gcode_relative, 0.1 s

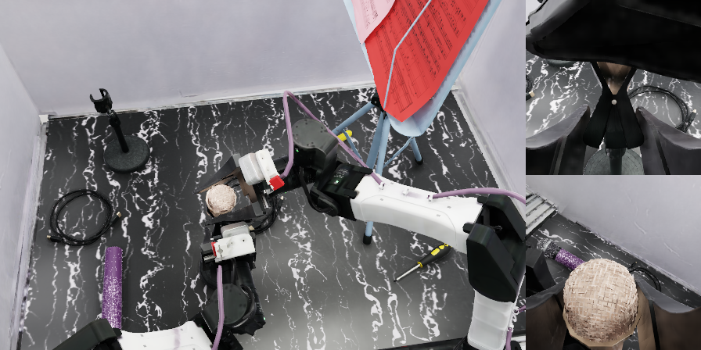R 252 170 298, -27 96 -1, 86 25 45, 48. L 258 154 198, 98 14 10, 15 -99 -1, 42. Camera -176 141 991, 56 -8 -82, -14 -99 1

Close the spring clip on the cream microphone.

T1 G91 G1 X0.0 Y0.0 Z0.0 A0.0 B0.0 C0.0 S5.8
T2 G91 G1 X0.0 Y0.0 Z0.0 A0.0 B0.0 C0.0 S41.5
